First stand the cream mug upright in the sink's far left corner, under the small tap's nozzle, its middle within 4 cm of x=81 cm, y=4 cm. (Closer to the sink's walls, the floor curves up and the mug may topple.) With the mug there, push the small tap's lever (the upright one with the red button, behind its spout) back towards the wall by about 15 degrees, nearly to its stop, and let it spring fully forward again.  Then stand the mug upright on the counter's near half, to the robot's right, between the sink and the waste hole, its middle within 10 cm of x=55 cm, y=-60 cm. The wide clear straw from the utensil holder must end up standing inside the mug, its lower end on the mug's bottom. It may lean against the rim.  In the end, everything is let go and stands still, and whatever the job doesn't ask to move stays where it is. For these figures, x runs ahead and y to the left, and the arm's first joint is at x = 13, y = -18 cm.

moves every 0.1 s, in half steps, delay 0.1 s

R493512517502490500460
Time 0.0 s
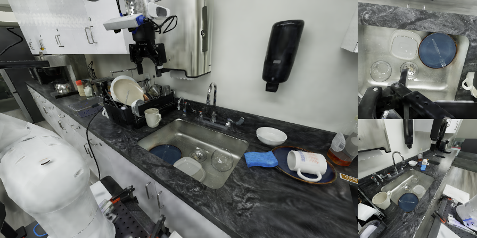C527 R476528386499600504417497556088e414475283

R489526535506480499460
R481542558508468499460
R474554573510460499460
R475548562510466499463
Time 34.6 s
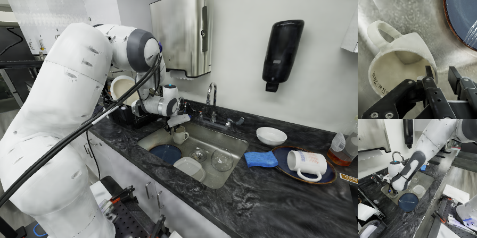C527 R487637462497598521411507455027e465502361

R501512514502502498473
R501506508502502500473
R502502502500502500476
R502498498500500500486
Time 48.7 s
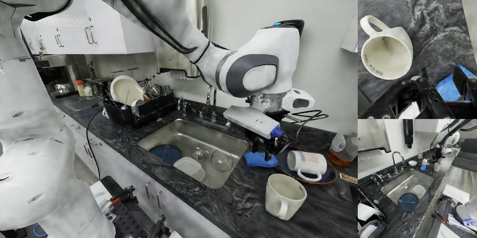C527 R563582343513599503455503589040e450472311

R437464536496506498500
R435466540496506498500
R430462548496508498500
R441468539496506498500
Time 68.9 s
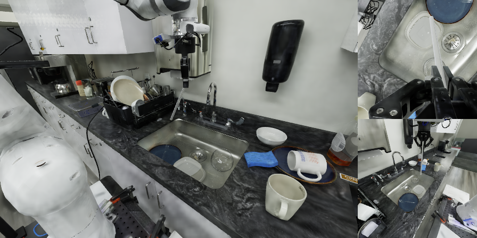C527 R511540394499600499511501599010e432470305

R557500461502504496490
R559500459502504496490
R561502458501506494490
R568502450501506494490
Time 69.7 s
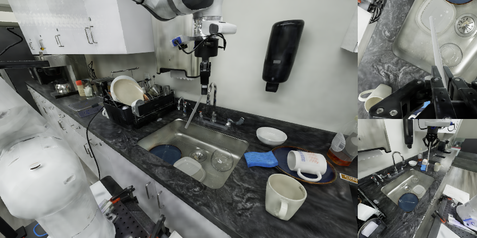C527 R527542376499600500520501598010e433470303

R563502462499504494490
R567504460500504496490
R571506460500506496490
R580506453498506496490
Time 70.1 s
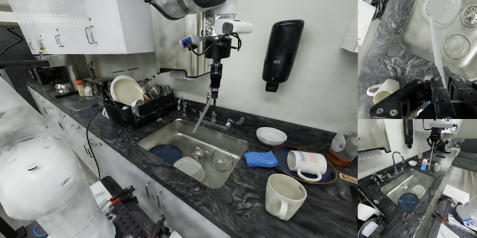C527 R534543367499600500524500597010e434470302

R571504464498504496490
R575502463497504494490
R581500463497506494490
R588500454497506494490
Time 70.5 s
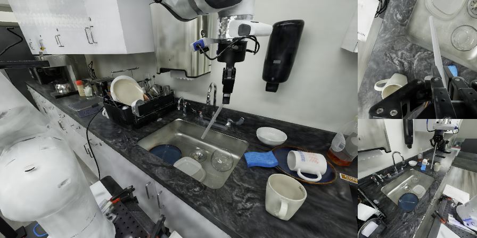C527 R541545359500600500528500596010e436470303

R579498465498504496490
R581498463498506496490
R585498460498506496490
R592500456498506496490
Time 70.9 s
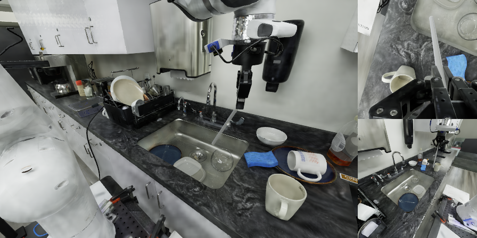C527 R550546350500600500533500595010e439470304

R581498467498504496490
R583500464498506496490
R585500464500506496490
R591500460500506498490
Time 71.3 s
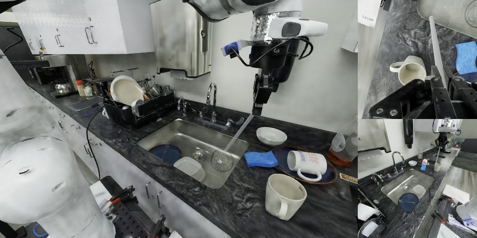C527 R558547340501600499536501593010e443471306

R580500471
R584500468500506498490
R587502466500506498490
R593502460500508498490
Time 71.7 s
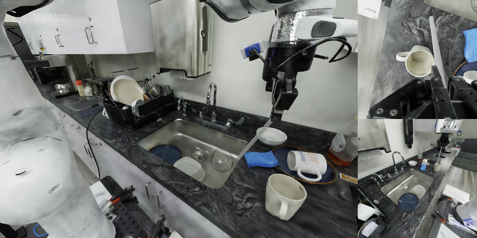C527 R566548332501600499540501591010e449472308

R582502469
R583502466500504498490
R582502471500504498490
R582502471500504498490
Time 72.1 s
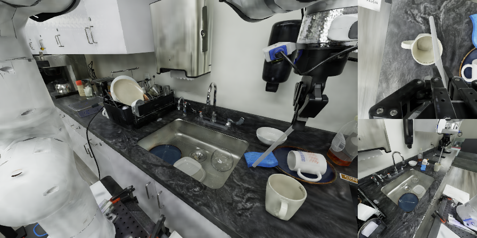C527 R575549323501600499544500590010e455474311

R576502475500504498490
R567502482
R559500491500502500490
R552500497
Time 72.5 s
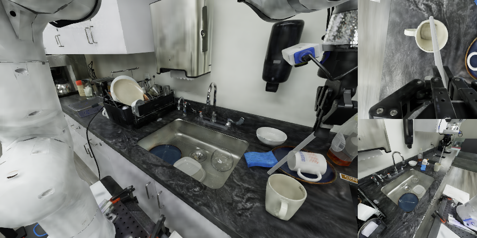C527 R581550317502600499547500588010e459475312

R544498502
R538500503
R535498505
R535498505500500502490
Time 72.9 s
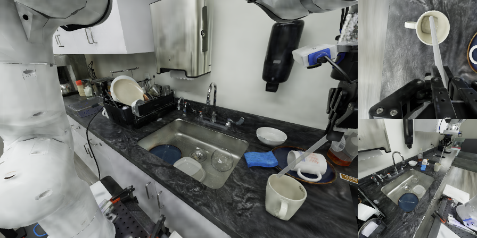C527 R585550314503600498548500587010e463477314

R535500505
R531500507
R525500512
R522500516
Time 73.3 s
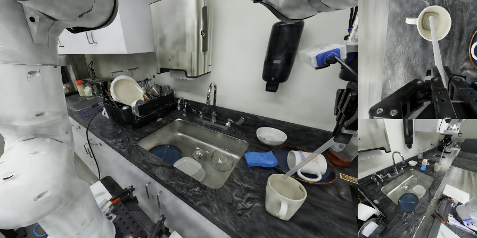C527 R587550313503600498550500587010e465478314

R520498518
R518498518
R518498518
R518498517
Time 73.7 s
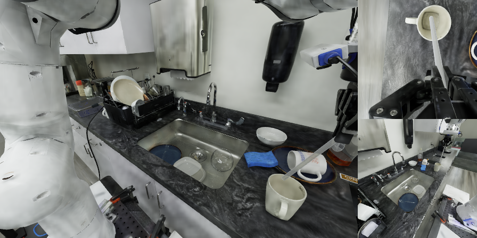C527 R587550313502600499549500587010e466479315

R515498511
R511498507
R504496504
R500496500
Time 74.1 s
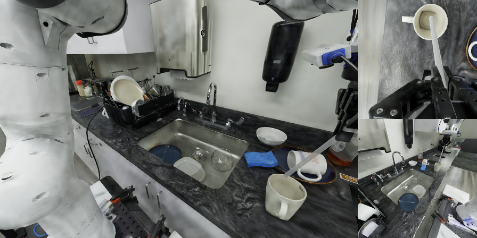C527 R590551315502600498548501588010e468480316

R498496500
R496498500
R496500500
R494500503
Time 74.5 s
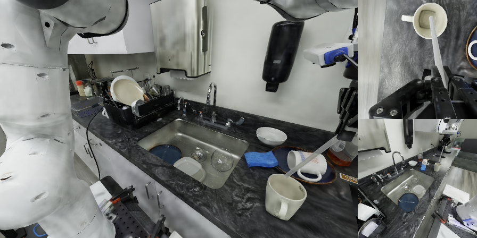C527 R590550315502600498548500588010e469480316

R494500501
R494500501
R496500500
R496500500
R496500500
R496500500
R496500500
R496500500
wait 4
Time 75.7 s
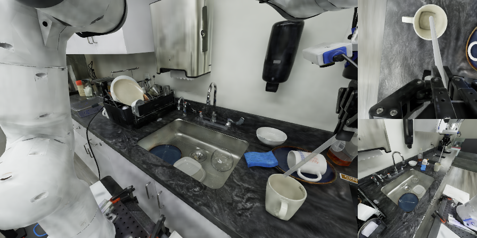C527 R589550315502600499548500588010e468480315

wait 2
R504514500
R506528499
R510548501
R514564501
R516576501
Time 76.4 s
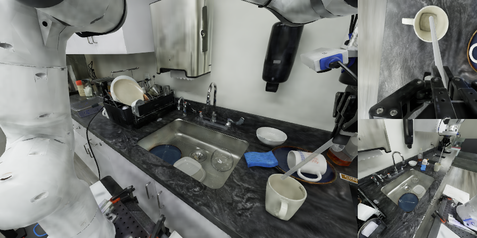C527 R588555315501600499548500588010e468480316

R516582501
R516584501
R514584499
R514584499
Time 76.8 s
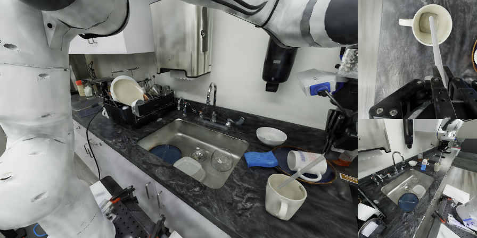C527 R589566315501600499549501587010e470481317

R514584499
R514574499
R514566499
R516552497
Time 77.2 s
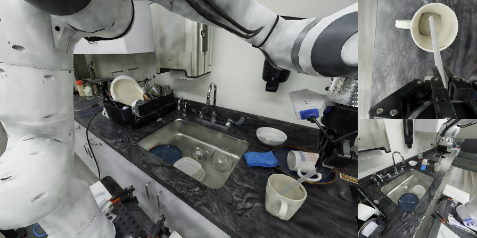C527 R588577315501600499549501587010e471482318

R516542497
R516528497
R516518497
R516510497500500498537
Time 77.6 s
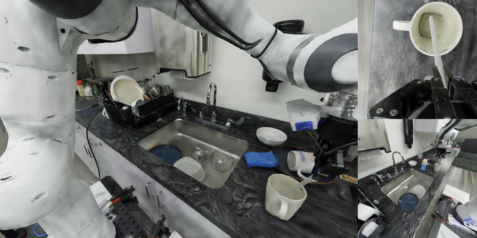C527 R588582315501600499549501587010e473483319

R516506497500500498537
R514506495500500498536
R514504495500500498526
R510502495500500498516
